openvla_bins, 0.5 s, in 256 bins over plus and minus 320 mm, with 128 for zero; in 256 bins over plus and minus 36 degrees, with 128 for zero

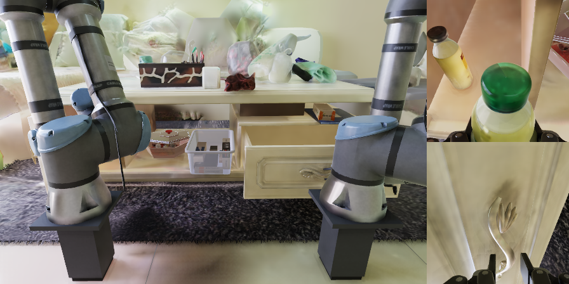R 382 107 844, -56 16 81, 1 98 -19, 30. L -442 -8 1060, -14 40 90, 99 7 13, 55. Camera 493, -1 -94 -33

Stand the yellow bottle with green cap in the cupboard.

128 128 128 128 128 128 85 117 131 126 134 123 125 43
